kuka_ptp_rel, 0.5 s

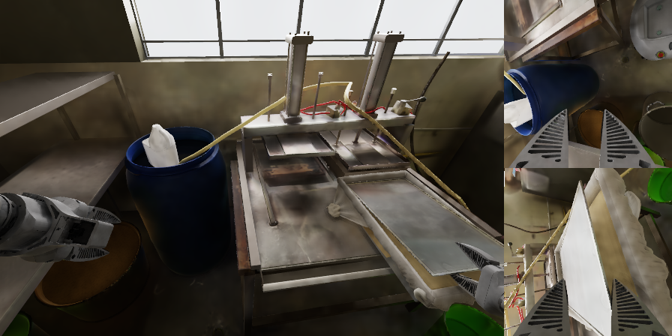R joints -117 -29 37 -126 140 9 -13, 364 -565 156, 82 -25 -51, -49 14 -86, 79. L joints 138 60 -86 -164 12 38 -66, 340 357 309, 51 7 -86, -86 13 -50, 59. Base. Camera 54 25 712, 81 0 -59, 0 -100 0

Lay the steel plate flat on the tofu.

R: PTP_REL {A1 -3.62, A2 0.67, A3 3.04, A4 -3.23, A5 1.93, A6 0.11, A7 -3.65}
R: GRIP(80.2)
L: GRIP(60.0)
SET_base({forward -0.2, left -0.2, turn_left -0.04})
